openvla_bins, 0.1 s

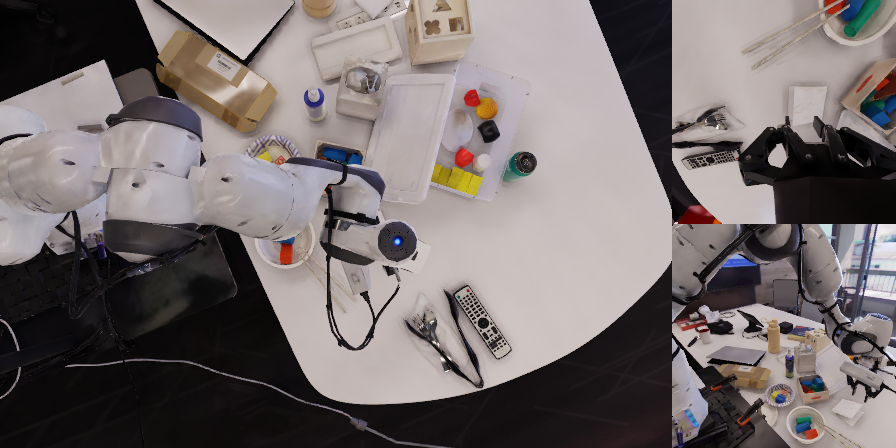R 103 55 1214, -2 8 100, -35 -93 7, 46. Camera 1342, 0 -6 -100

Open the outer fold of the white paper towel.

128 128 128 128 128 128 135
